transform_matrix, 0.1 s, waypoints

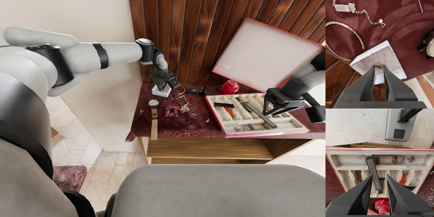R 339 -347 72, 0 -1 -100, -7 100 -1, 34. L 568 62 20, 14 0 -99, -64 77 -9, 21. Base. Camera 65 58 374, 70 -1 -72, 0 -100 1
right matrix: -0.998 -0.070 0.001 0.339 -0.070 0.998 -0.006 -0.347 -0.001 -0.006 -1.000 0.072; gripper: 0.034
left matrix: -0.759 -0.637 0.136 0.568 -0.644 0.765 -0.003 0.062 -0.102 -0.090 -0.991 0.020; gripper: 0.021
base: 0.000 0.000 0.000

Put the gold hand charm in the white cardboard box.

right matrix: -0.997 -0.076 0.007 0.340 -0.076 0.997 -0.009 -0.347 -0.006 -0.009 -1.000 0.072
left matrix: -0.760 -0.636 0.135 0.569 -0.643 0.766 -0.005 0.062 -0.100 -0.090 -0.991 0.020; gripper: 0.035
